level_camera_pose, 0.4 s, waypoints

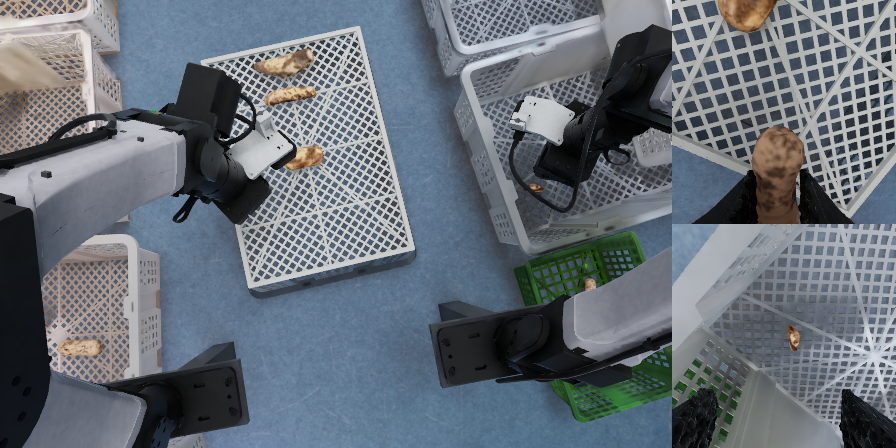R 348 657 167, 3 100 -3, 45 1 89, 61. L -123 621 101, 18 98 -3, 70 -15 -70, 22. Camera 862, 1 100 9, 100 -1 0
R587664292503600497545501589061 L469655275518598497570485430022

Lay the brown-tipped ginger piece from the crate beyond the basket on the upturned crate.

R599686291508599494554501584062 L488659280516598487538482409000
